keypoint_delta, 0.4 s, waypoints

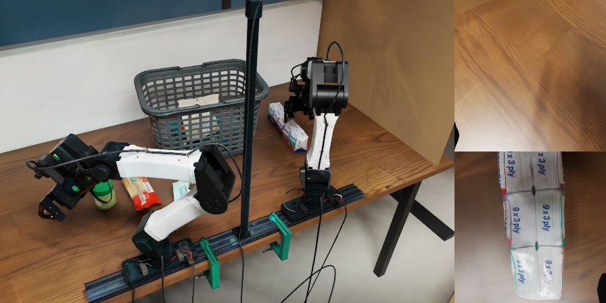R 263 811 1240, -12 95 30, 97 5 24, 95. L -441 732 741, -74 65 18, 23 0 97, 109. Camera 949, 0 61 79, 100 0 0

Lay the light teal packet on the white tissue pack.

R442531359492495510505508479 L500500500501500504499500496
